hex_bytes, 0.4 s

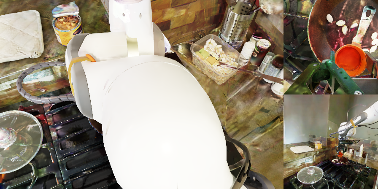R -22 678 454, 0 100 2, -94 0 34, 53. Camera 815, 0 83 55, 100 0 0

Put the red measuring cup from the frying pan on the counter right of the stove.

6943117BD80D80A801DC2
